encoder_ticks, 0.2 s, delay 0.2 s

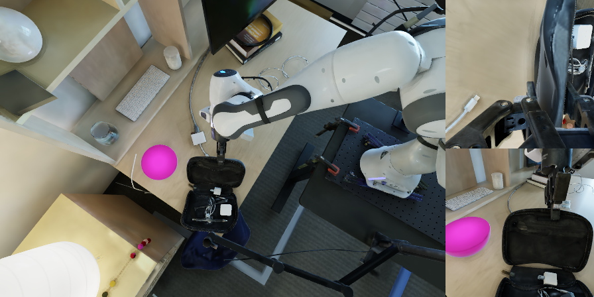R joints 13 38 7 -101 38 127 -38, 551 314 133, -27 52 -81, -39 71 59, 30. Camera 476 444 967, 11 -20 -97, -86 -52 1
2197,2482,2123,893,2484,3490,1617,30

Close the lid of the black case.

2297,2404,2080,820,2387,3567,1742,0
